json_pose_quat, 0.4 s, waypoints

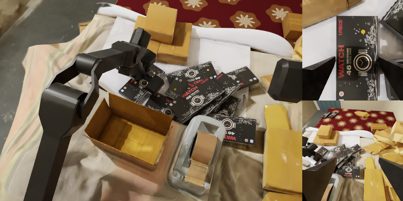R 356 -233 317, 76 2 -65, 2 -100 -1, 86. L 533 125 -49, 30 -11 -95, -47 -88 -4, 86. Camera 82 10 642, 47 8 -88, 18 -98 0
{"right": {"position": [0.356, -0.233, 0.317], "rotation": [0.009, -0.910, -0.009, -0.415], "gripper": 0.086}, "left": {"position": [0.533, 0.125, -0.049], "rotation": [0.018, 0.956, -0.242, 0.164], "gripper": 0.086}}

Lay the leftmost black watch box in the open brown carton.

{"right": {"rotation": [0.008, -0.910, -0.009, -0.415]}, "left": {"position": [0.533, 0.124, -0.055], "rotation": [0.019, 0.957, -0.239, 0.163]}}
